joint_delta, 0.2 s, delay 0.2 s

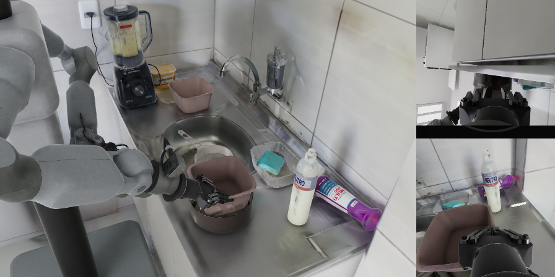R joints 5 -13 -76 126 96 8 26, 441 -406 126, 81 -1 -58, -12 -98 -14, 4. L joints 24 -58 84 -100 148 27 43, 301 -148 46, 60 -79 -10, 79 61 -9, 47. Camera 112 -1018 838, 32 74 -59, 92 -40 0

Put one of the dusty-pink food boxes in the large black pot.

R487529476477487536499496 L500500500500500500500501
